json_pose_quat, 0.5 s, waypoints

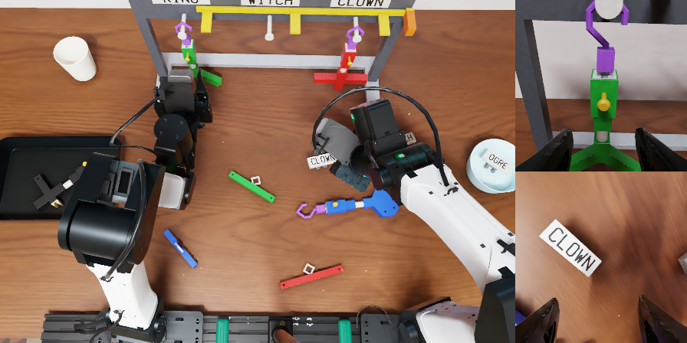R 328 -128 101, 43 16 -89, 80 -52 30, 51. L 477 186 152, 100 -2 -3, -2 -100 3, 44. Camera 10 43 892, 34 1 -94, 1 -100 0
{"right": {"position": [0.328, -0.128, 0.101], "rotation": [0.041, 0.839, 0.490, 0.233], "gripper": 0.051}, "left": {"position": [0.477, 0.186, 0.152], "rotation": [0.018, 0.718, 0.006, 0.696], "gripper": 0.044}}

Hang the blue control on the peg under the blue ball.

{"right": {"position": [0.271, -0.111, 0.083], "rotation": [0.057, 0.716, 0.695, 0.025], "gripper": 0.057}, "left": {"rotation": [0.017, 0.718, 0.006, 0.696]}}
